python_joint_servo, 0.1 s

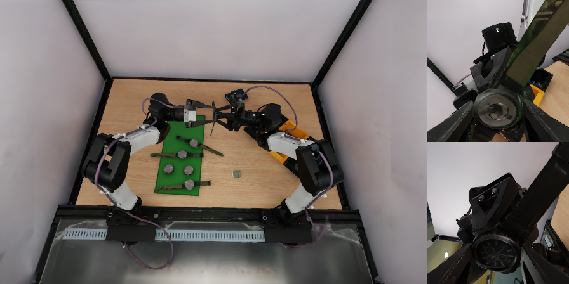R joints 23 94 48 64 -65 101, 296 -12 299, 2 99 13, 9 13 -99, 44. L joints -22 94 52 53 69 23, 297 6 301, -4 -100 6, -82 0 -57, 43. Camera -203 19 972, 50 -2 -87, 1 -100 3
right.servo_j([0.399, 1.640, 0.831, 1.115, -1.132, 1.770])
right.gripper.move(0.044)
left.servo_j([-0.390, 1.633, 0.912, 0.925, 1.208, 0.407])
left.gripper.move(0.043)

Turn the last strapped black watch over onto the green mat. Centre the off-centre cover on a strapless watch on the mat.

right.gripper.move(0.037)
left.servo_j([-0.390, 1.632, 0.912, 0.923, 1.207, 0.409])
left.gripper.move(0.035)
